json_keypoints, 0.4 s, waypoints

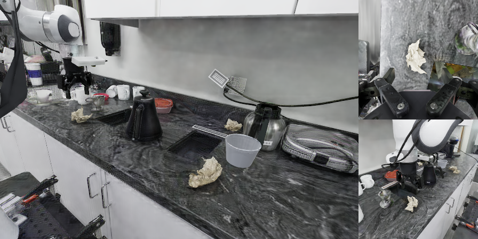R 421 329 120, -1 0 -100, 98 19 -1, 88. Camera 20 -467 356, 78 50 -37, 56 -83 7
{"arm": {"points": [422.1, 329.5, 239.7, 368.1, 319.1, 120.0, 474.6, 339.4, 119.4]}}

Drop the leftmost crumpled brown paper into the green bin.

{"arm": {"points": [418.8, 329.9, 142.6, 365.6, 319.6, 22.7, 471.9, 340.8, 22.6]}}
